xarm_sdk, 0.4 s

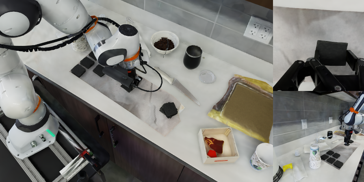R 409 -121 64, -2 2 -100, -20 98 3, 52. Camera -50 -661 1043, 39 41 -82, 72 -69 0
arm.set_servo_cartesian([408.7, -121.4, 63.8, 178.5, -1.0, -168.4])
arm.set_gripper_position(522)

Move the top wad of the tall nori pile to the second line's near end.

arm.set_servo_cartesian([375.9, -53.3, 57.3, 180.2, 0.1, -168.3])
arm.set_gripper_position(114)
